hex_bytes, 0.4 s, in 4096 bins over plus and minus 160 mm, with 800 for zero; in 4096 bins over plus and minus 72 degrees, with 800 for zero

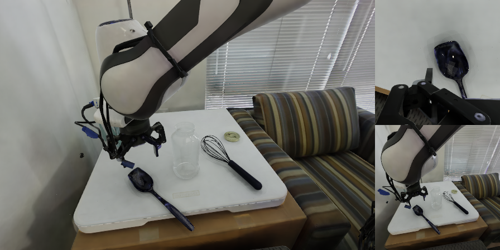R -139 343 399, -4 100 8, 88 0 47, 87. Camera 434, -1 50 87, 100 2 0

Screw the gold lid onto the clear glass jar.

8848D73677FA7F7871002
